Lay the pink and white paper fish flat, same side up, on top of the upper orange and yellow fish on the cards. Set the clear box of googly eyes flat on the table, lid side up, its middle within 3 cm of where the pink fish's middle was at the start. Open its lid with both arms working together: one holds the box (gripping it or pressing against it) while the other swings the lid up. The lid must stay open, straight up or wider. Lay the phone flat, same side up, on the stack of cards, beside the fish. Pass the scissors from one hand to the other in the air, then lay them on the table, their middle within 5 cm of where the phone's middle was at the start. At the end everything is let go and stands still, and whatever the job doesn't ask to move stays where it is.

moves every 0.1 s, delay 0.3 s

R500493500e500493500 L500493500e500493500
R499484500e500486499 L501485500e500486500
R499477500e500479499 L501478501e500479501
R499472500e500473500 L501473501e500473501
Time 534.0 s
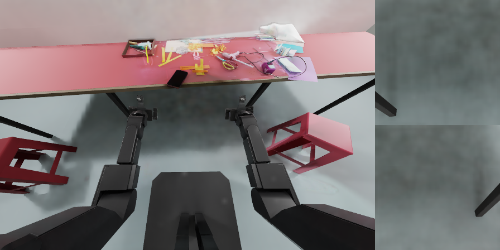C560 R574627356509553584599484500100e581603238 L437625354491551585599514502099e433603236

R499468500e500469500 L501469500e500469500
R499464500e500465500 L501465500e500465500
R499460501e499462500 L500461501e500462500
R499457502e499458500 L500458501e501458500
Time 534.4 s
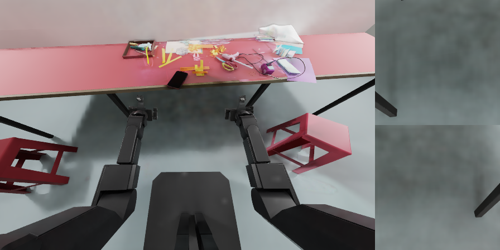C560 R574627355509553584599484500100e581603238 L437625354491551585599514502099e433603236

R500458501e499454499 L500458501e501454499
R500457501e499450499 L501458501e502450499
R501456502e499446499 L501457501e503446499
R502455502e498442499 L502457501e505443499
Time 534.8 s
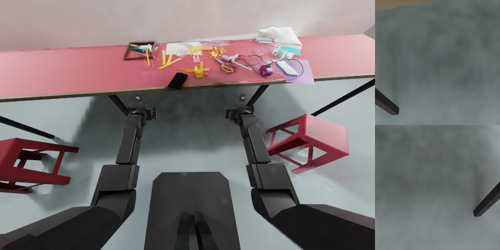C561 R575628351509554584599484500100e583607234 L439626349490552585599513503099e435606231

R502455503e497439499 L502457501e506439498
R502454503e496435499 L502457502e507436498
R502460503e495438499 L502463502e508439498
R502467503e493442498 L502469503e509442498
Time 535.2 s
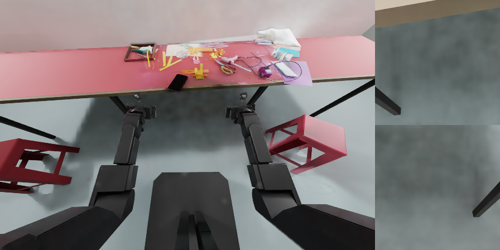C560 R574623349510555583599484499100e582605233 L438621349491553584599514502099e432605232

R502467503e492438498 L502468503e510438498
R502470502e492441498 L502471502e510442498
R502465503e492437498 L502466502e510437498
R502469502e492440498 L501470502e509440498
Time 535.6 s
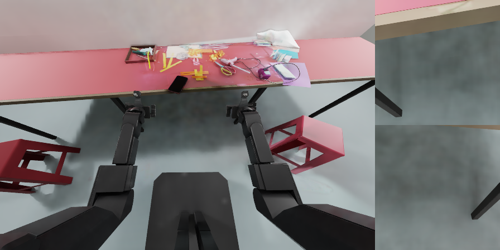C561 R576626351510554584599484499100e585610235 L440625351491552585599514502099e433610234

R502464503e492436498 L502466503e510436498
R502468502e492439498 L502469502e510439498
R502471503e492442498 L502471503e510442498
R502467503e492438498 L502468503e510439498
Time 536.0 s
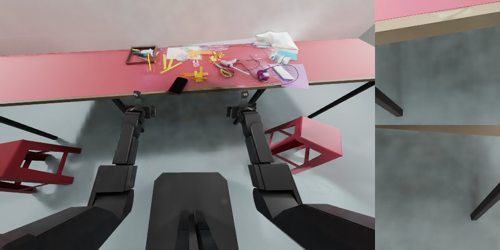C561 R571623350510554584599484499100e580607234 L435622350491553585599514502099e428607233

R502470502e492441498 L501471502e510441498
R502465502e492437498 L501466502e510437498
R502468502e492440498 L501470502e510440498
R502464503e492436498 L501466503e510437498
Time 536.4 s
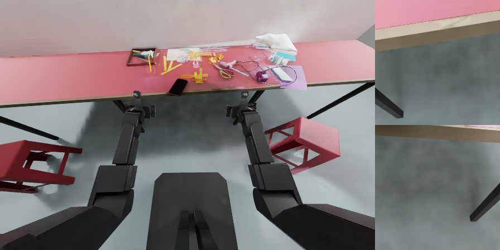C561 R573622351510554584599484499100e582606234 L437621350491552585599514502099e430606233

R502468502e492439498 L501469502e510440498
R502470503e492442498 L501472503e510442498
R502467503e492438498 L501468503e510438498
R501470502e492441498 L501471502e510441498
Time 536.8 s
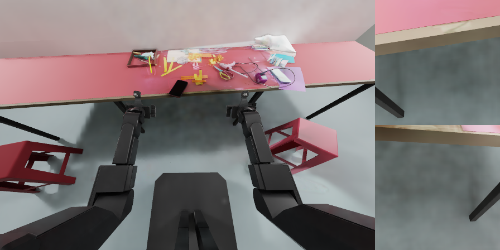C560 R574620354510554583599484499100e583604237 L438619353491553585599514502099e431604236

R502465502e492437498 L501466502e510437498
R502468502e492440498 L501470502e510440498
R502465503e492436498 L501466502e510437498
R502468502e492439498 L501469502e510440498
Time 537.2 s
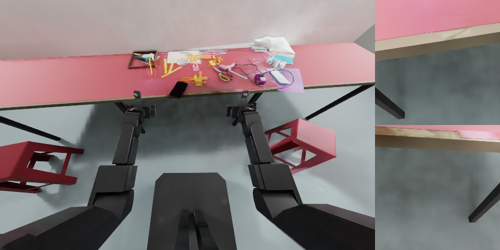C561 R572623349510554584599484499100e581607233 L436622349491552585599514502099e429607232

R502471503e492442498 L501472503e510443498
R502470503e492441498 L501471503e510441498
R502473502e492444498 L501474502e509444498
R502476502e492447498 L501475502e510447498
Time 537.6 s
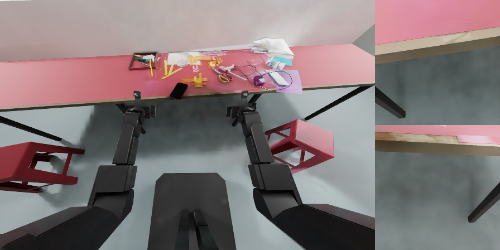C561 R572620350510554584599484498100e581604233 L437619350492552585599514501099e429604233

R501479501e492450498 L501479502e509450498
R500480501e492453498 L501482501e509453498
R501480501e493456498 L502483500e508456498
R501481500e494458498 L502483500e508459498
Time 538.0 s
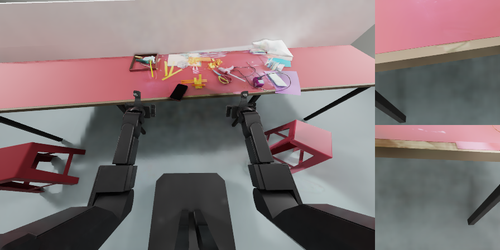C561 R573623352509553584599484500100e583607235 L438621351491551586599514502099e431606233

R501482500e494461498 L503484500e508462498
R499483500e494464498 L503484500e508465498
R499483500e494467498 L502484500e506467498
R498483500e494470499 L500483500e504470499
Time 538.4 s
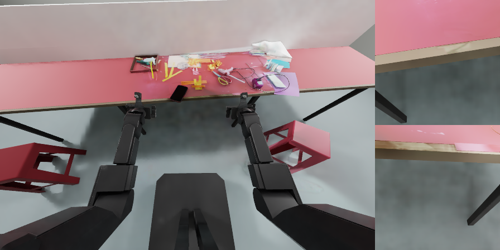C560 R575625352509553584599484500100e584606235 L439623351491551585599514502099e432605233

R498483499e495473499 L498483500e503472499
R499484499e497475499 L499482500e503475499
R500483500e498478500 L500483500e502478499
R500484500e499481500 L500483500e501481499
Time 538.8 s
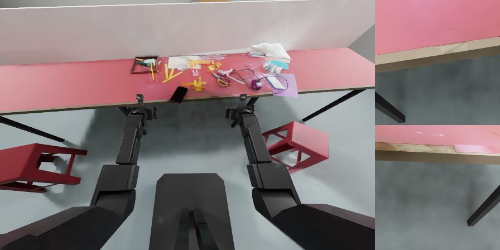C561 R574627352509553584599484500100e582606234 L438626350491551585599514502099e433606232

R500485500e499484500 L500485500e500484499
R499488500e499487500 L500488500e500487500
R500491500e499490500 L500491500e500490500
R499494500 L500494500
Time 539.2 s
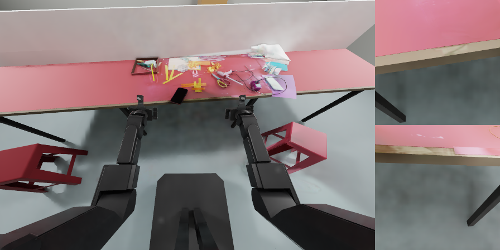C561 R573631357509553584599484499100e580608239 L438629356492552585599514501099e432608238

R499496501 L500496501
L500498501
L500498501
L500498501
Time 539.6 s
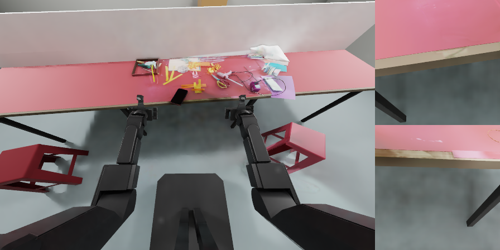C561 R573632354509553584599484499100e580610237 L437631353492552585599514501099e431610235

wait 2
B505500500
B510500501
B515500501
B519500501
B520500501
B521500501
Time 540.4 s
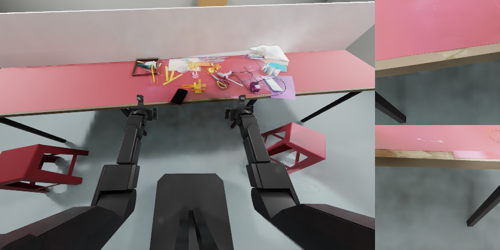C561 R572632354509553584599484499100e580610237 L437631354492552585599514501099e431610236

B521500501
B521499501
B521499501
B521499501
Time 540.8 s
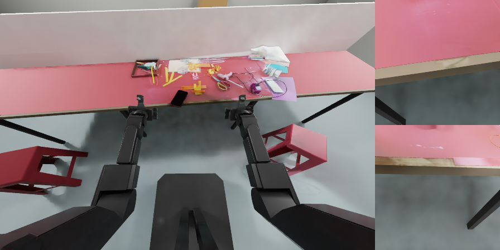C561 R573631354509553584599484500100e581609237 L438630353491551585599514502099e433609235

B521499501
B520499501
B520499502
B520499502
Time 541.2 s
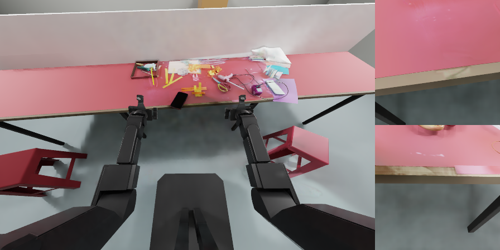C560 R573630352510553584599484499100e579608235 L437629353492551585599514501099e431608234

B520499501
B521499501
B521499501
B521499502
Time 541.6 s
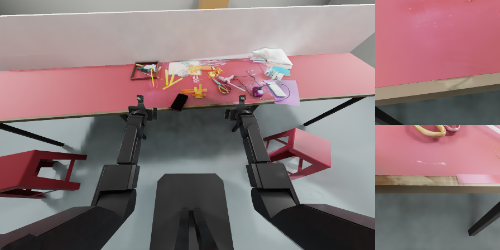C561 R570629352509553584599484500100e578607235 L435628351491551585599514502099e429607233

B521499502
B521499501
B521499501
B521499501
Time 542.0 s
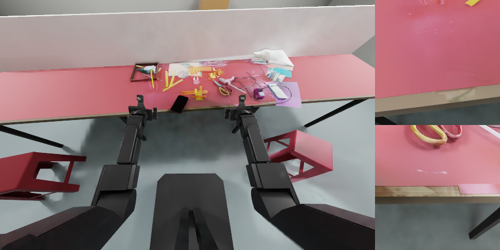C560 R575630352509553584599484500100e583608234 L439629350491551585599514502099e434608232

B521499501
B520499502
B520499502
B520499501
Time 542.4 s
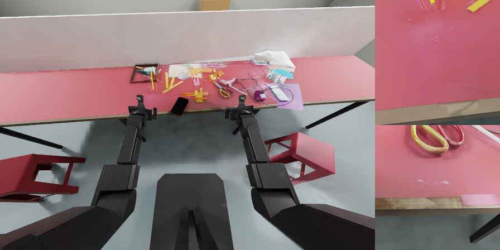C560 R572625354509553584599484499100e579602237 L436623353492551585599514501099e431602235

B520499501
B521499501
B521499501
B521499502
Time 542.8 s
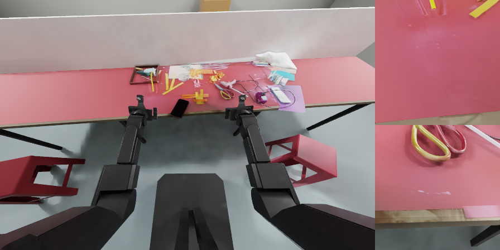C561 R574632349509553584599484500100e582610232 L438631348491551585599514502099e433610229

B521498502
B521498501
B521498501
B521499501
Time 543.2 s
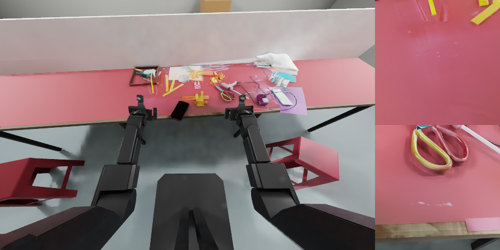C560 R569630353509553584599484500100e577608236 L434629352491551585599514502099e429607234

B521499501
B520499502
B520499502
B520499502
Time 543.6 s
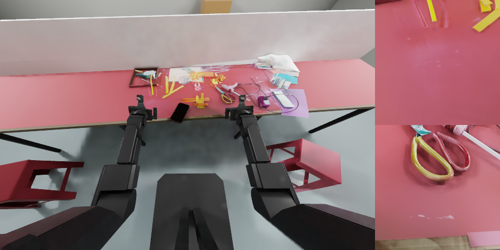C561 R569631352507553584599484502100e579609235 L433630349490551585599514504099e430609230

B521499501
B521499501
B521499501
B521499501
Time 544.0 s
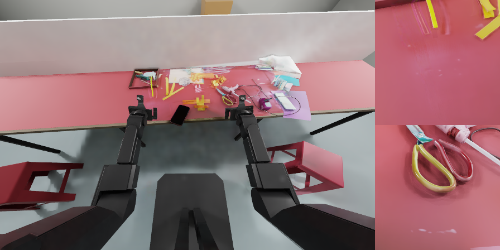C561 R575629353509553584599484499100e582606236 L439627353492551585599514501099e433606234

B521499501
B520499501
B520499502
B520499502
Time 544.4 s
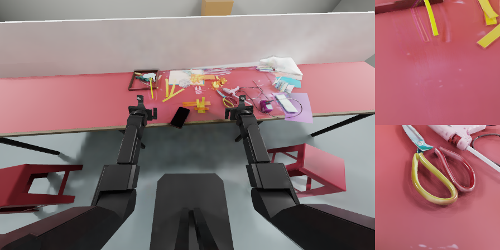C561 R574627351509553584599484499100e581605233 L439625350492551585599514501099e433604232

B520499502
B521499501
B521499501
B521499501
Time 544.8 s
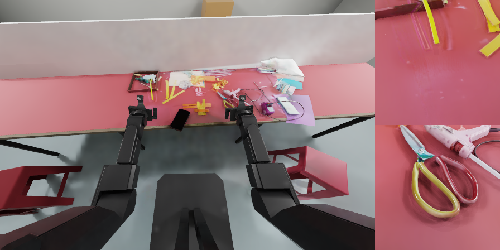C560 R574628354509553584599484499100e582606237 L439627354492551585599514502099e433606235

B521499501
B521500501
B521500502
B521500502
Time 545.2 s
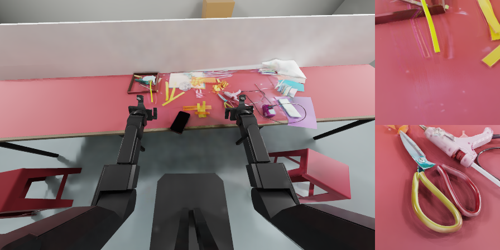C561 R573628353509553584599484499100e580606236 L437627352492551585599514502099e432605234

B520500501
B520500501
B520500501
B520500501
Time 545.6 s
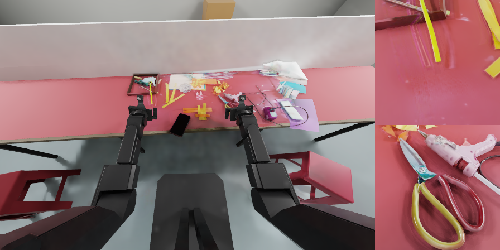C561 R574630352510553584599484498100e580607235 L439628353493551585599514500099e432607235

B521500502
B521500502
B521500501
B521500501
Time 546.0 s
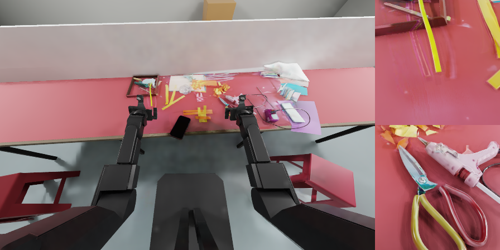C561 R573630352509553584599484500100e581608235 L437629351491551585599514502099e432608233

B521500501
B521500501
B521500502
B520501502
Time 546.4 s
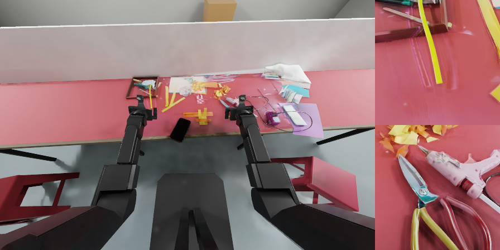C561 R573632349509553584599484499100e581610232 L438631348492551585599514501099e432610230

B520501501
B520501501
B521500501
B521500501
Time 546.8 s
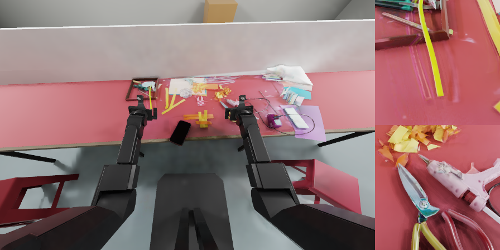C561 R570629352509553584599484500100e578607235 L435628351491551585599514502099e430607233

B521500502
B521500501
B521500502
B521501501
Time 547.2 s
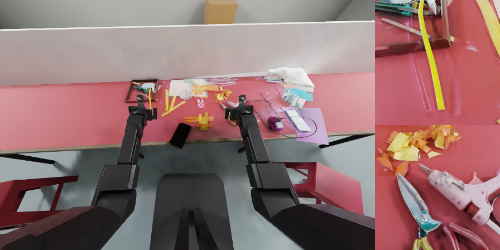C561 R572633354508553584599484500100e580611236 L436632351491551585599514503099e432610233

B521501501
B520501501
B520500502
B520500502
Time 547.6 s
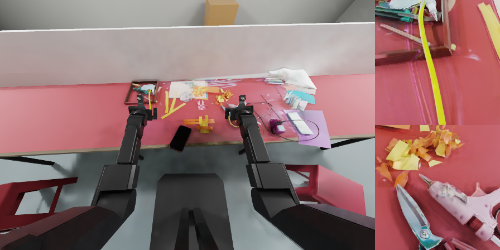C561 R573628352510553584599484499100e580606234 L438626352492551585599514501099e431605234

B521500501
B521500501
B521500501
B521501502
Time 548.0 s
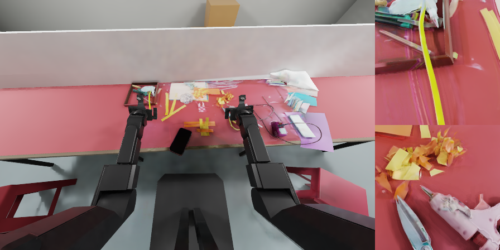C561 R573629354509553584599484499100e580607236 L437628353492551585599514501099e432606235

B521501502
B521501501
B521501501
B521500501
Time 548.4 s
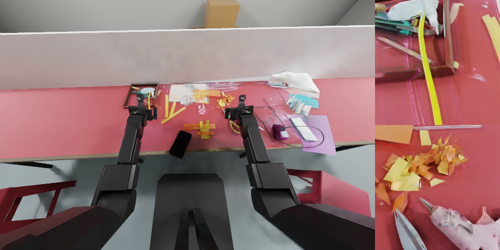C561 R570631353509553584599484499100e577609235 L435630352492551585599514501099e429609234

B520500501
B520500502
B520500502
B521501501
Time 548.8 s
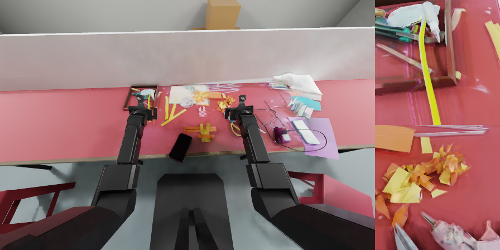C560 R574627353509553584599484499100e581604235 L439625352492551585599514501099e433604234

B521501501
B521501501
B521500502
B521500502
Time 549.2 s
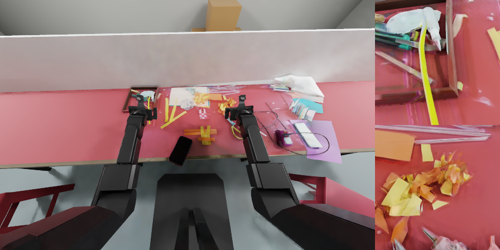C561 R573630353509553584599484499100e581608236 L438629352491551585599514502099e433608234

B521500502
B521500501
B520501501
B520501501
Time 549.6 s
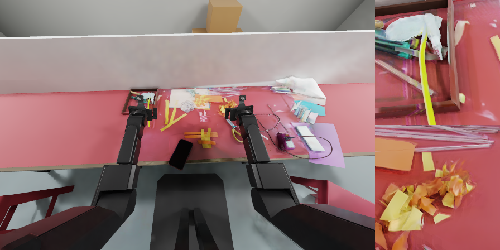C560 R569629352508553584599484500100e577607235 L433628350491551585599514502099e429606232

B520501501
B521500501
B521500502
B521500502
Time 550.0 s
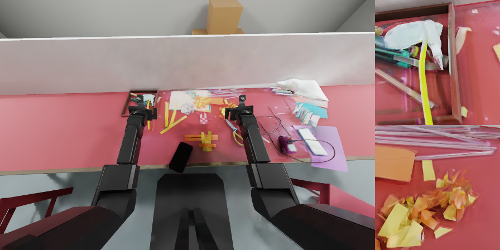C561 R573630353509553584599484499100e580608236 L437628353492551585599514501099e432607234

B521500501
B521501501
B521501501
B521501501
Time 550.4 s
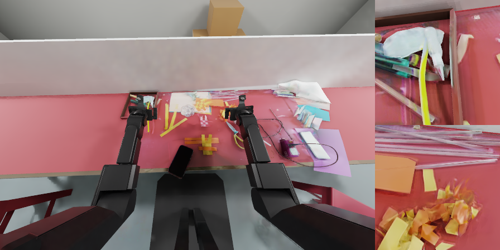C560 R573628354509553584599484500100e581606236 L438627353491551585599514502099e433606234

B521500502
B520500502
B520500501
B520500501
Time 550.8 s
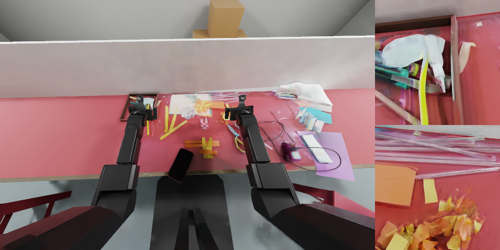C560 R573628352509553584599484499100e580606235 L438627352492551585599514501099e432606234

B521501501
B521501501
B521501501
B521501502
